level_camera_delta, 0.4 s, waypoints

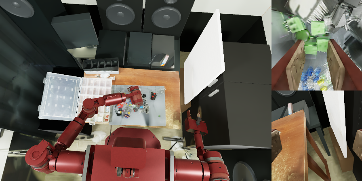R 418 1203 239, 6 37 93, 93 32 -19, 74. L 16 1292 359, 3 100 3, 52 1 -86, 21. Camera 1311, 1 95 32, 100 -1 0

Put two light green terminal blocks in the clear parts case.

R499501499500500500500 L470450500500511502479
